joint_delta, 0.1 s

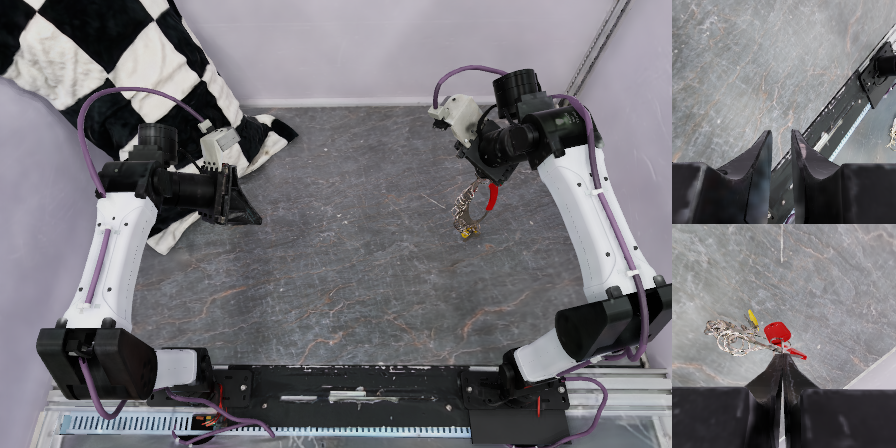R joints 13 88 101 -72 -7 -41, 332 -227 274, 46 25 -85, 77 -58 25, 1. L joints 0 76 76 -64 49 12, 252 182 256, 29 -76 -58, -51 -64 58, 13. Camera -164 9 963, 49 3 -87, 1 -100 -3

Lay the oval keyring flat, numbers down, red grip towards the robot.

R478510494543550598499 L500500500499500500499
